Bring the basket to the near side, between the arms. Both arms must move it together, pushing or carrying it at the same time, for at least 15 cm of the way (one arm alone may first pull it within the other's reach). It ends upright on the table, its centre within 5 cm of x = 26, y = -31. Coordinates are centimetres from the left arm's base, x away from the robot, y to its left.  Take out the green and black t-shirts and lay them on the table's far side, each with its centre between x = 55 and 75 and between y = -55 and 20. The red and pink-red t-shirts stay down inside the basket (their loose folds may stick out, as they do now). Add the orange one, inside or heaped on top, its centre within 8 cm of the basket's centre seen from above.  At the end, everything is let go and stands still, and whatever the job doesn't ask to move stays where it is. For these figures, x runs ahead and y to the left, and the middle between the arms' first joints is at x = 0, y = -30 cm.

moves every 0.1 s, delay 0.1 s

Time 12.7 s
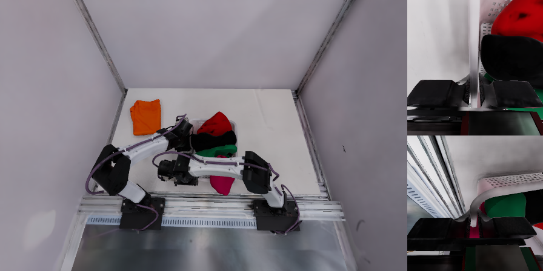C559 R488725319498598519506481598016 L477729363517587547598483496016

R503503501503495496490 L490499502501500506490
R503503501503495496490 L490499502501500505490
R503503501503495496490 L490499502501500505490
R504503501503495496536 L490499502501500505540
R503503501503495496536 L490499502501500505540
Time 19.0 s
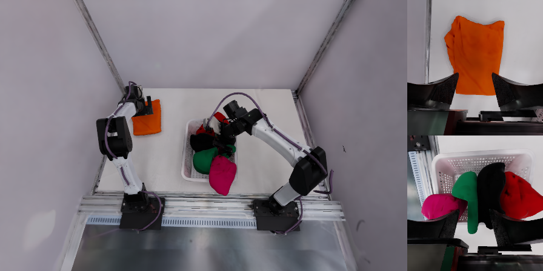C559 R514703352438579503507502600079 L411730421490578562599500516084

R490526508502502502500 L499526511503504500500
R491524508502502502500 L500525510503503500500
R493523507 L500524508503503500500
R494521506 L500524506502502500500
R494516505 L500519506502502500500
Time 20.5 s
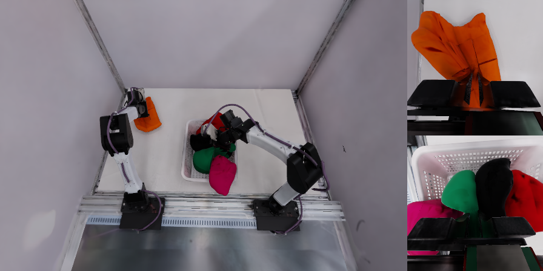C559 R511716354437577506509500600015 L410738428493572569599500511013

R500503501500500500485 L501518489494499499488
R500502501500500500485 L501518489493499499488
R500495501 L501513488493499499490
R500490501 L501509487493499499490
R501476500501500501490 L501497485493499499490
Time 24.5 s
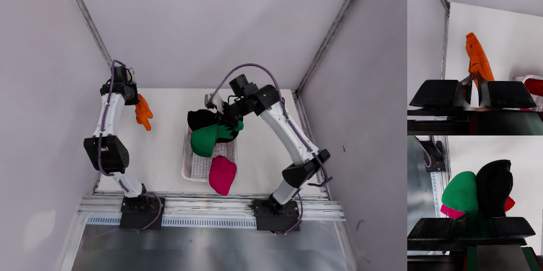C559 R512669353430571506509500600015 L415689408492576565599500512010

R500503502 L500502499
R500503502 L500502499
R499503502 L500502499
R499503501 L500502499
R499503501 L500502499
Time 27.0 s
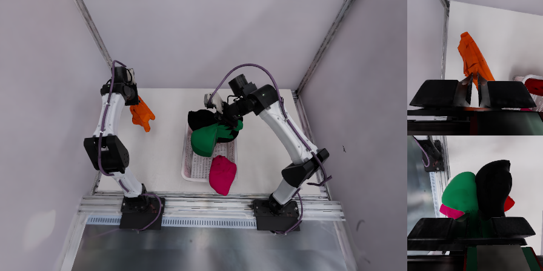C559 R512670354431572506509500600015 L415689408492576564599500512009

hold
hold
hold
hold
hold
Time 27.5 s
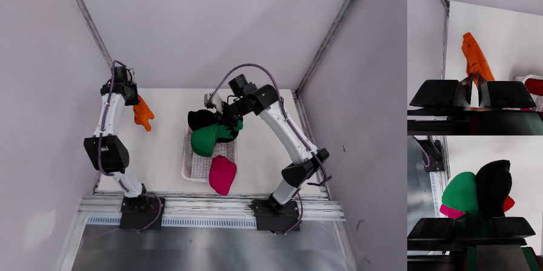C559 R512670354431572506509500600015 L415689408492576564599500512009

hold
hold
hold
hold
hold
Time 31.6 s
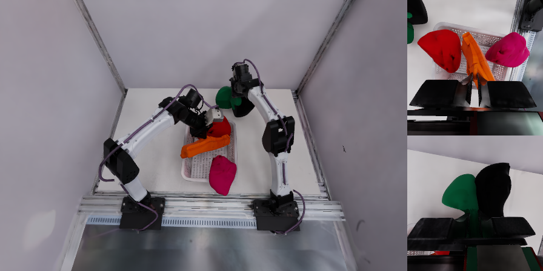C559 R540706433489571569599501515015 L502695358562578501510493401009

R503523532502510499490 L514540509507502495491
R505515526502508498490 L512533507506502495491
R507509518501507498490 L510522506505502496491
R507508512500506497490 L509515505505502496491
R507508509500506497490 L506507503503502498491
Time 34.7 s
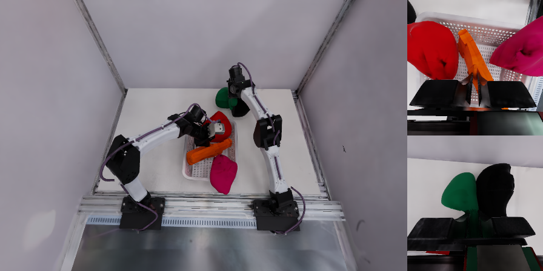C559 R540718442498573569600499505015 L506714360565576504507499400009

R499501498500499500540 L500500500500500500540
R499501498500499500540 L500500500499500500540
R499495501501499501508 L500500497498501500509
R498490503503499501505 L500500496498501500505
R498489503503499501500 L500500496
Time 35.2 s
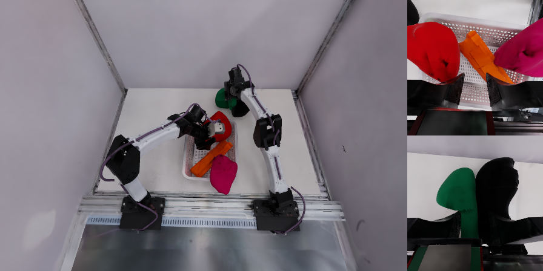C559 R540721441498575566600498505058 L506714361565576506508501400053

R499489503503500501500 L500500496
R499490503503500501500 L500500496
R499490503503500501500 L500500497
R500484501504500501500 L498493496
R500478499505500501500 L496486495
R501463493508500501500 L491469495
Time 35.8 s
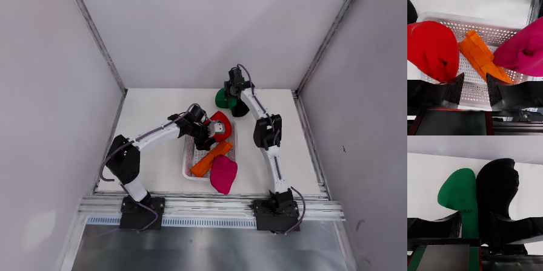C559 R540720441497574567600499506059 L505714360565576504508499400054

R501450488510500501500 L486452496
R505437481512500501500 L473437495
R509428479514500501500 L460432494
R519433473511500501500 L441441494
R527441468507500500500 L431452492
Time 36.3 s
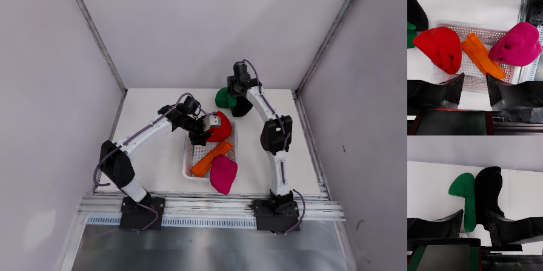C559 R542701434495567574600500507059 L499697359566575506507501400054

R532459467502499499500 L430468489497502502500
R537474467497499499500 L434477488496503502500
R534492473494499498500 L451484487497504501500
R525503477492499498500 L464488487497504500500
R513511484492498498500 L482491487498505499500
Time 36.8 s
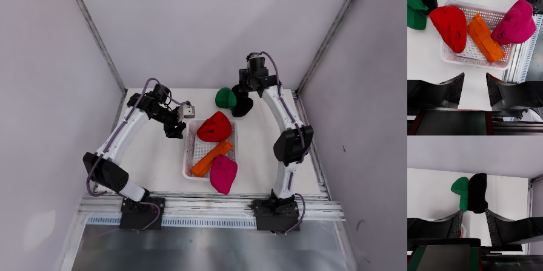C559 R553681424494561579600500507059 L475686361564576506510500401054

R505514489493498499500 L492491490499504499500
R503514493494499499500 L497492493
R504512495495500499500 L498492495
R504510496496500499500 L499493496
R504509496497501500500 L499493497
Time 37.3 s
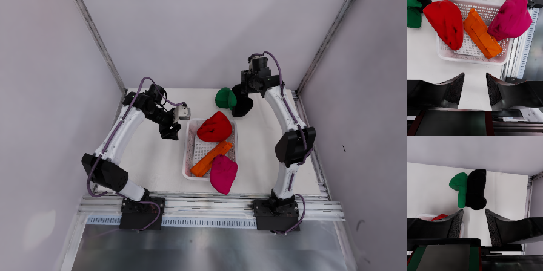C559 R554682421493564577600500509059 L472685358564577503506498400054

R504508497 L499493498
R503507498 L499495499
L499497500
hold
R499498500
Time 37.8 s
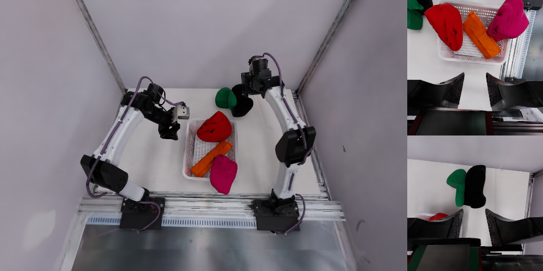C559 R555685420494566575600499509059 L471683358565576503506499400054

hold
R499498500
hold
hold
hold
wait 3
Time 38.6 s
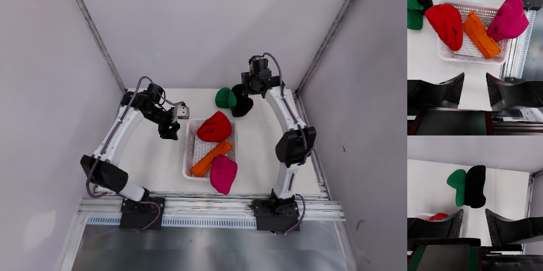C559 R555684420494566575600499508059 L471683358565576503506499400054

hold
hold
hold
hold
hold
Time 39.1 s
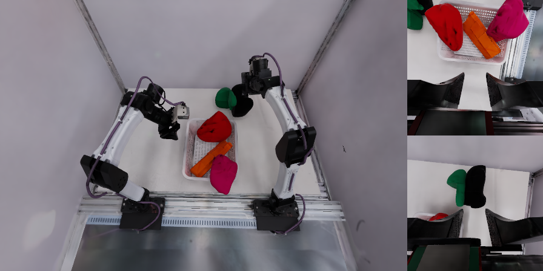C559 R555684420494566575600500508059 L471683358565576503506499400054

hold
hold
hold
hold
hold
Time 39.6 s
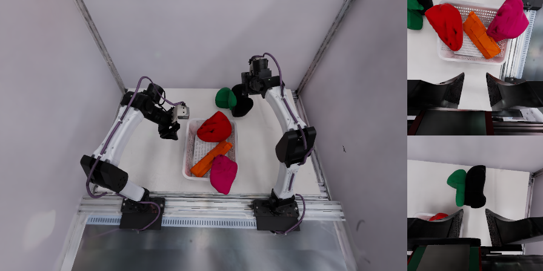C559 R555684420494566575600500508059 L471683358565576503506499400054

done
